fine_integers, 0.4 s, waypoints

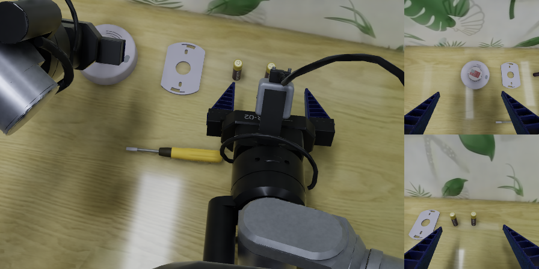R 481 -49 87, 91 2 -41, 2 -100 -1, 103. L 499 223 162, 59 -3 -81, -5 -100 0, 103. Camera 123 10 885, 33 4 -94, 11 -99 0
48140,-4862,8680,-26271,-163,-16972,10258,49901,22291,16233,29720,-791,9767,10286

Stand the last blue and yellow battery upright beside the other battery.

42606,-7197,9562,-26701,-61,-14873,10340,49901,22292,16235,29711,-802,9770,10340
